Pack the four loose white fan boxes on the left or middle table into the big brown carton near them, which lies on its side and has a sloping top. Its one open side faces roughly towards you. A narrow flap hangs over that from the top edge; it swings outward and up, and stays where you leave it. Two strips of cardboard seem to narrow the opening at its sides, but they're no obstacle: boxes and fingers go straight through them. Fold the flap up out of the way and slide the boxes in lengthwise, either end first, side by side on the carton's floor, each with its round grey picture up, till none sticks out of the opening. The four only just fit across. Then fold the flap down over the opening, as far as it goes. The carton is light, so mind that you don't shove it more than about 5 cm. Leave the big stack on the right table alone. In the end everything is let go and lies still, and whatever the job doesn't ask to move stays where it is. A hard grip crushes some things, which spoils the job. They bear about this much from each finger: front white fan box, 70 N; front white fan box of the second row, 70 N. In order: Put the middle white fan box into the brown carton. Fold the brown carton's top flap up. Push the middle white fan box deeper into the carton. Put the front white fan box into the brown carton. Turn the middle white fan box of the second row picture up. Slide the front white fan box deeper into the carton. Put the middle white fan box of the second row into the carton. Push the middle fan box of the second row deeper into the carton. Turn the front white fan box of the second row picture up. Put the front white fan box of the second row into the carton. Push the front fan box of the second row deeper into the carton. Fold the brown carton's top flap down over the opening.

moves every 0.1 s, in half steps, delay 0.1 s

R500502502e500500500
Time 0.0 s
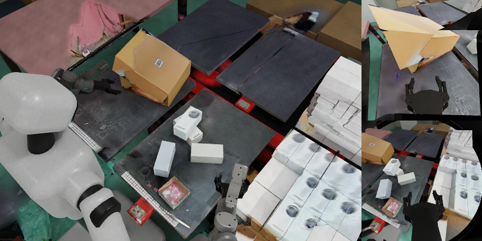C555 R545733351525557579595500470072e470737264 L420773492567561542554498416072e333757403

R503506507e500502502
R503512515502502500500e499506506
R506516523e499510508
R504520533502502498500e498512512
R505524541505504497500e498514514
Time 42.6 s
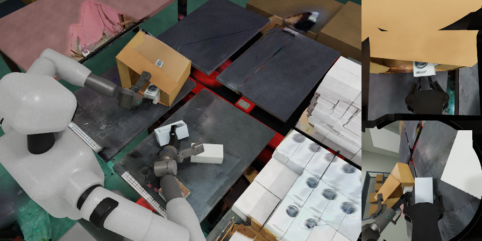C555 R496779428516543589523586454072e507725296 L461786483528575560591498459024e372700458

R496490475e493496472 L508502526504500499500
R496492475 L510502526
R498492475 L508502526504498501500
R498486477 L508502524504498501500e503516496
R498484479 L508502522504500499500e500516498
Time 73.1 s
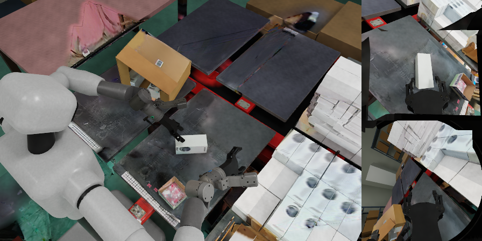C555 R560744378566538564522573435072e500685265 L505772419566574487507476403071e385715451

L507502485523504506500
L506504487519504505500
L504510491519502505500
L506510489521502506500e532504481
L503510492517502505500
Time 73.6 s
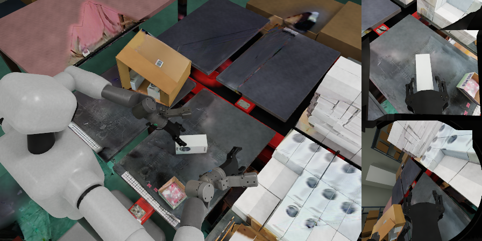C555 R560744378566538564522573435072e500685265 L506773416562579500506495400071e393713449

L501506492506502503500
hold
hold
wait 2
L502522502
L505538505
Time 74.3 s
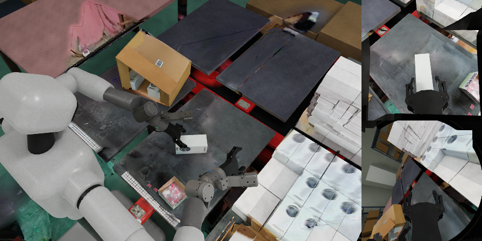C555 R560744378566538564522573435072e500685265 L507774416561579503505500400071e396714447

L508546503
L510540500
L509532497
L507526497
L504514499500500500460
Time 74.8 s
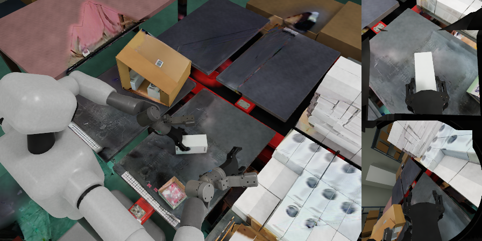C555 R560744378566538564522573435072e500685265 L509783416560580503505500400071e397717445

L502506498500500500460
L500500498500500500460
L500500498500500500460
L500500498500500500460
L500500498500500500460
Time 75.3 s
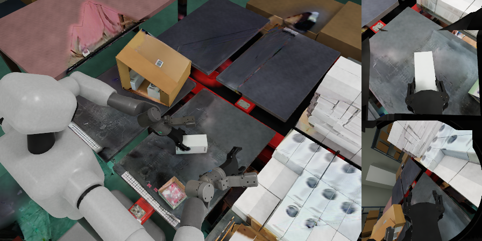C555 R560744378566538564522573435072e500685265 L509784417560580503505500400057e396717445

L491486503488496498490
L484472507478492496490
L478472519470490495490
L476480518467490494490
L474490522465488494490e438528515
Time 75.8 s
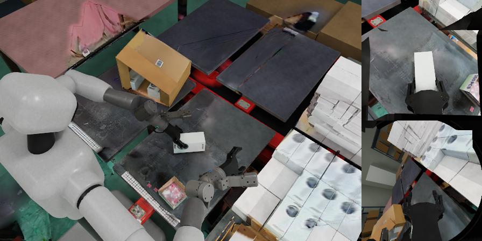C555 R560744378566538564522573435072e500685265 L505780418562578491510481402057e389718448

L474490520465488492490e439530510
L473494517465488492490
L473494517465486492490
L472496519465488494490
L472496519465488494490
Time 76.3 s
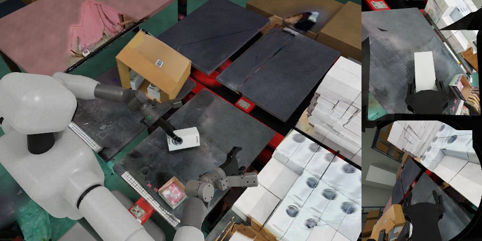C555 R560744378566538564522573435072e500685265 L498779422568568474517451415057e375724451

L474496522465486492490
L474498522465486490490
L472502521467488492490
L471504523467488492490
L478504520469490490490
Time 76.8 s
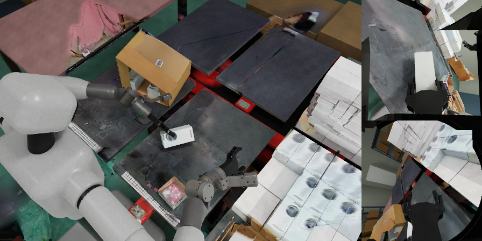C555 R560744378566538564522573435072e500685265 L491779426576553462520426436057e364727450

L480508519473490491490
L489514514481494495490
L496518513487498496490
L501510506494500497516e500516490
L500504502498500500516e497512493
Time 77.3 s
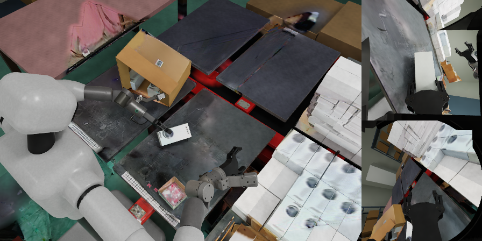C555 R560744378566538564522573435072e500685265 L488782428580544458519416449057e359730449

L502494500498498500514
hold
hold
hold
hold
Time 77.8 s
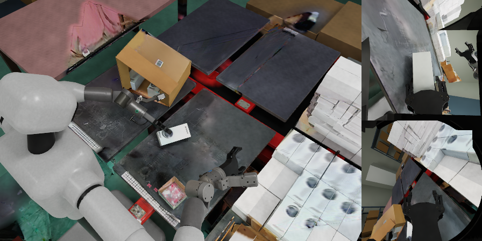C555 R560744378566538564522573435072e500685265 L489782428580543458519416449071e358731448

L486490512
L472482519
L461476528
L458470529
L465466526508500501500
L474466522516500503500
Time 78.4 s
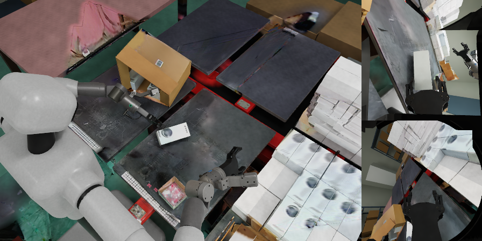C555 R560744378566538564522573435072e500685265 L480777435580545460520417448071e352727450

L486474508526500505500
L496486501533498508500
L503490492535498508500
L504494489537500509500
L504498487537500509500
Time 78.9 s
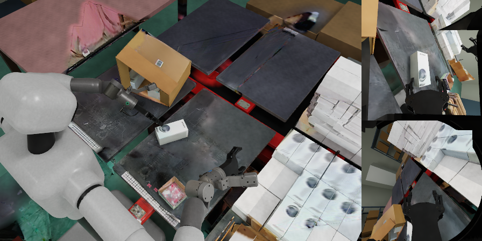C555 R560744378566538564522573435072e500685265 L478773436577558474526434430071e349723451

L507498485535500508500e518510499
L507498483535500508500e523514498
L509496481535500506500
L509498481535500506500
L507500481535500508500
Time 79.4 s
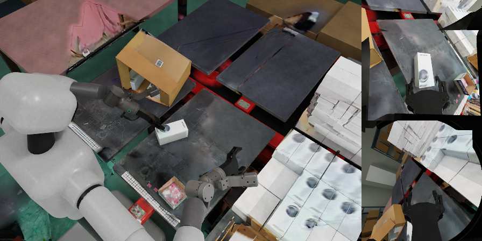C555 R560744378566538564522573435072e500685265 L480774435572569497532462413071e354724451

L508500479535500508500
L508498479532500506500
L505500483520502503500
L504504487518502503500
L504506491522500504500
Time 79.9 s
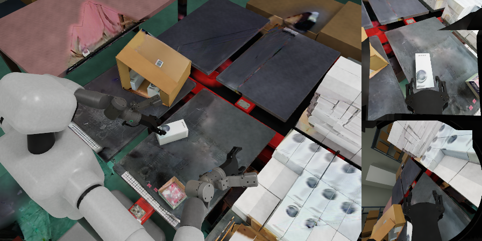C555 R560744378566538564522573435072e500685265 L481774432568571517535489407071e363726451

L505508483519500505500
L504506489513500504500
L503504494508500501500
hold
hold
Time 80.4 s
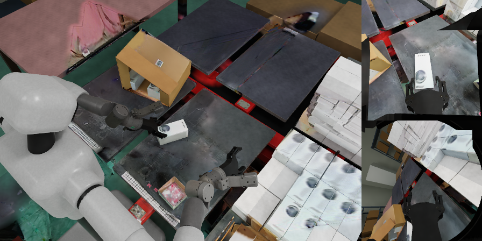C555 R560744378566538564522573435072e500685265 L482775430567570525535500406071e367728450

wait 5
L496512501
L492524501
L496534501
L501536504
L506532503
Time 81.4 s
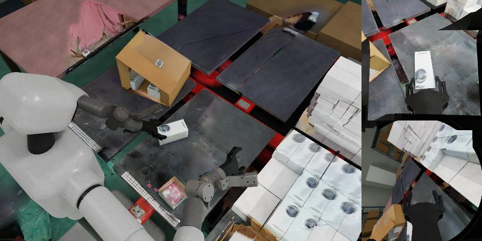C555 R560744378566538564522573435072e500685265 L481779430567570525535500406071e367729449

L506528499
L506520499
L504516501
L502510500498502500460
L500504498498502500460
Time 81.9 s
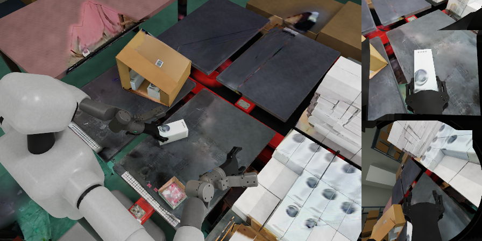C555 R560744378566538564522573435072e500685265 L483785431567570525535500406064e368730448

L498502500500500502460
L498502500500500502460
L498502500500500500460
L498502500500500500460
hold
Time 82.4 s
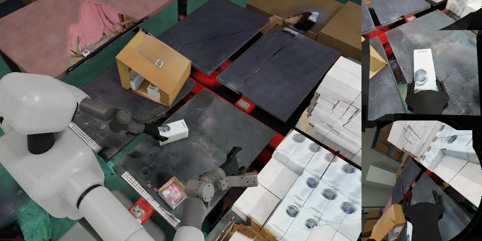C555 R560744378566538564522573435072e500685265 L483785431567570525535500406061e367730448

L486486512500494502490
L471472523500488502490
L459466537502480498490
L452470542503476496490e458508497
L453480538500478498490e458508495
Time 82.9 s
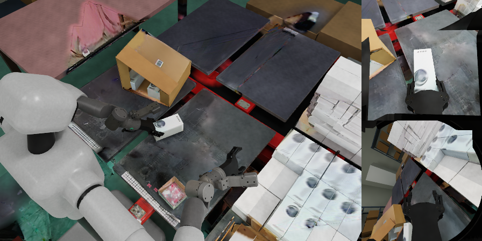C555 R560744378566538564522573435072e500685265 L474781437562571534546502411060e362730449

L452484540500480498490
L449484546500478498490
L450486544500478498490
L452488544500478498490
L447490545500476498490
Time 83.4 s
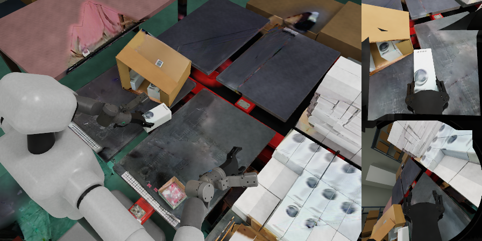C555 R560744378566538564522573435072e500685265 L461779448555571545562501422060e352729448

L450492544500478498490
L450494542500478498490
L447496547500478500490
L450496544500478500490
L452498544500478498490
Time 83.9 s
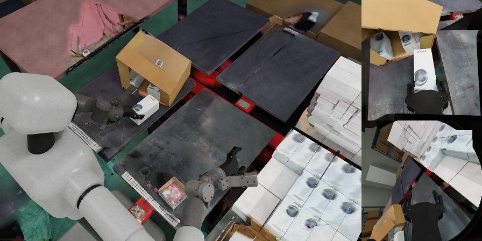C555 R560744378566538564522573435072e500685265 L449779458545571553575502434060e344727448

L457502539498480498490
L461502536500482498490
L470500529500486498490
L483498517500492498490
L487498514500494498490
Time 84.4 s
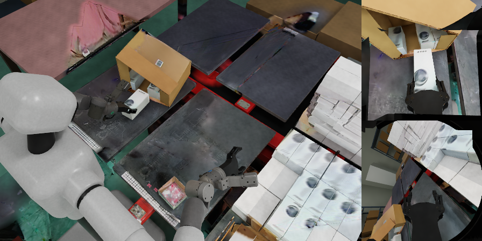C555 R560744378566538564522573435072e500685265 L438780467537572559584501446060e338725447

L487500514500492498490
L487500514500492498490
L489500514500494500490
L490500512500494500490
L492498513500494498490
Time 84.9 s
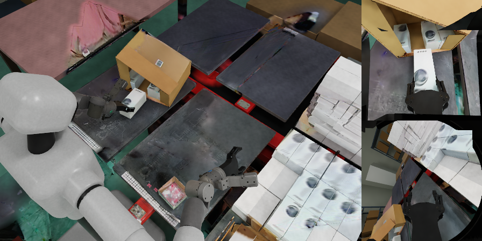C555 R560744378566538564522573435072e500685265 L435781469534572560587500451060e336724447

L492498513500494498490
L492498513
L494498509
L499496506
L502494502
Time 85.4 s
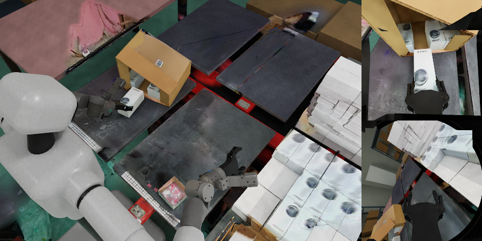C555 R560744378566538564522573435072e500685265 L433782471532572561588500453060e335724447

L504494503
L504494503
L504494503
L502496502
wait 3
L513496519502496498490
L524494537505492497490
L530496550504492499490
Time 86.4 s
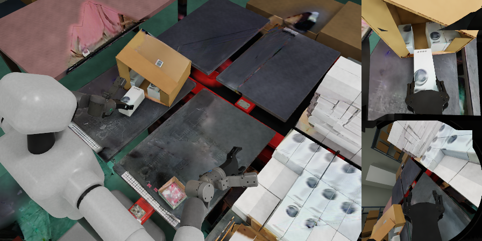C555 R560744378566538564522573435072e500685265 L435781473532571562589500454061e336724447

L529502552502494500490
L526504547502496498490
L523506543
L516508533502498500490
L512508526
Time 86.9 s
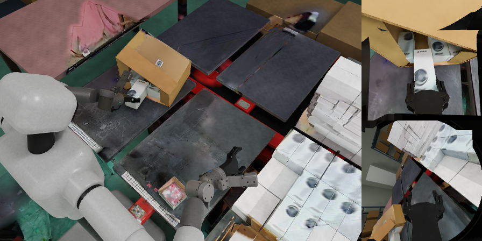C555 R560744378566538564522573435072e500685265 L441782484530570565591499458061e342726448

L508506514502498500514
L503502507502498500512
L500502500500500500511
hold
L498504500
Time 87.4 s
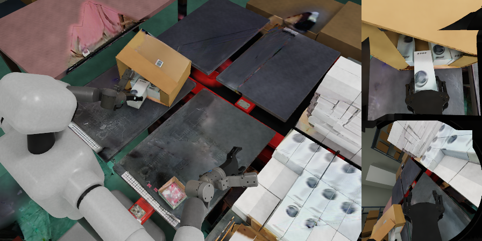C555 R560744378566538564522573435072e500685265 L442782487530569566591499459071e344727448

L500504498
hold
L489502472
L477502447
L472510438
L474518441
L484514465500500500460
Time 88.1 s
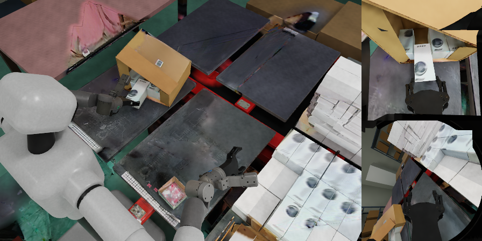C555 R560744378566538564522573435072e500685265 L438784477530569566591500459071e341727447

L494508487500502500460
L498502502502500500462
L498502500500500500482
L500502500500500500493
hold
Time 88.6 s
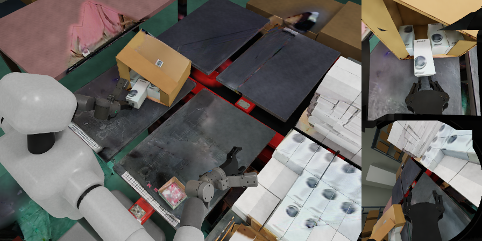C555 R560744378566538564522573435072e500685265 L437785475530569566591500459024e340728447

L509502520
L516502537502500498500
L523500553506500499500
L526498559506500499500
L526498559504498499500
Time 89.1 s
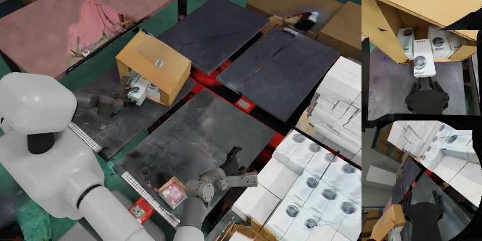C555 R560744378566538564522573435072e500685265 L441786483531567567591500458024e343728447

L524496557504498499500
L524498549504500499500
L520498546
L517496540504500499500
L514496535
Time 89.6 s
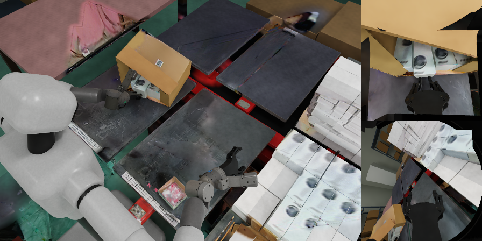C555 R560744378566538564522573435072e500685265 L446787495531565569591501459024e347728448

L514496527
L510496524504498499500
L500490498
L490488476
L490492476
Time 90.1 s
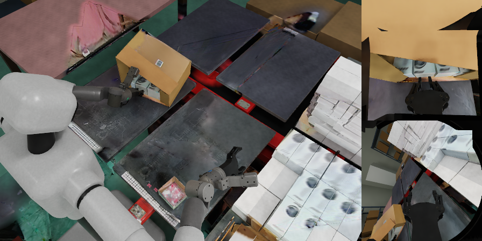C555 R560744378566538564522573435072e500685265 L447785496531563571591501459024e349728449

L488478474
L484458465
L490468476
L497486493
hold
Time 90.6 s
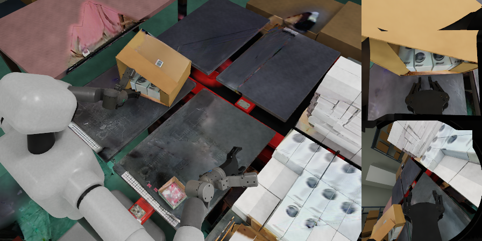C555 R560744378566538564522573435072e500685265 L444780491531563571591501459024e345726449

hold
hold
L477480504502516498476
L452462508507530497476
L429454520509534497486
